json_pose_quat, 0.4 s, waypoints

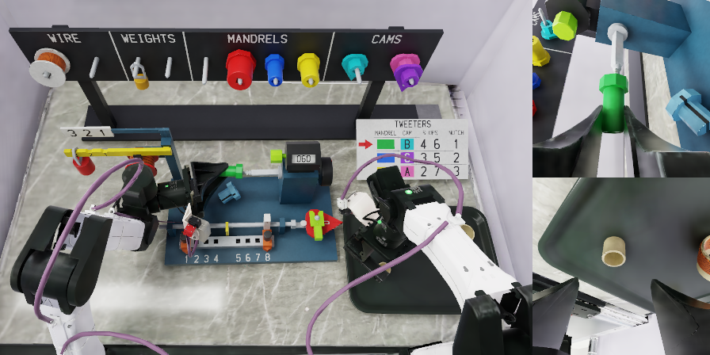R 226 -283 77, 0 0 -100, 70 -71 0, 86. L 408 67 129, 21 -98 -5, -26 0 -97, 24. Camera -24 5 951, 46 -3 -89, -2 -100 3
{"right": {"position": [0.226, -0.283, 0.077], "rotation": [0.001, -0.926, -0.379, 0.001], "gripper": 0.086}, "left": {"position": [0.408, 0.067, 0.129], "rotation": [0.016, 0.169, -0.706, 0.688], "gripper": 0.024}}

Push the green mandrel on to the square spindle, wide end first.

{"right": {"position": [0.225, -0.283, 0.076], "rotation": [-0.002, -0.925, -0.380, 0.002]}, "left": {"position": [0.402, 0.066, 0.125], "rotation": [0.018, 0.161, -0.708, 0.687], "gripper": 0.000}}
